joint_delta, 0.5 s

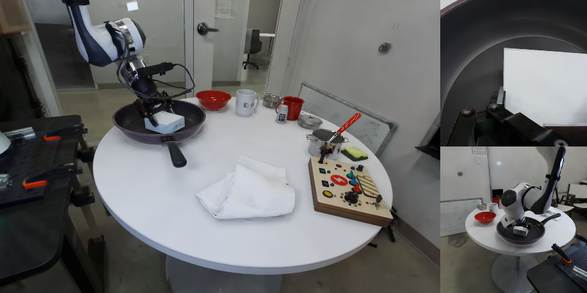R joints 14 30 10 -135 -85 137 -26, 462 102 35, 37 -52 -77, -80 -60 2, 86. Camera 321 -599 368, 39 76 -52, 90 -42 6

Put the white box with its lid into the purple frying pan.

R502510503506491510520502
